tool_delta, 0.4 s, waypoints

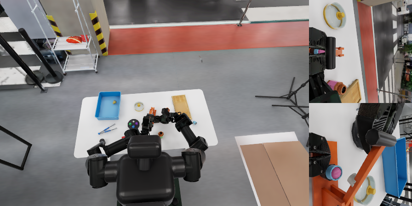R -15 1384 712, -83 53 18, 21 -1 98, 0. L -29 1283 699, 16 40 90, 99 -1 -17, 3. Camera 1405, 0 84 54, 100 -1 0

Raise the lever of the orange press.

R473487503502495503500 L541497505500486500499
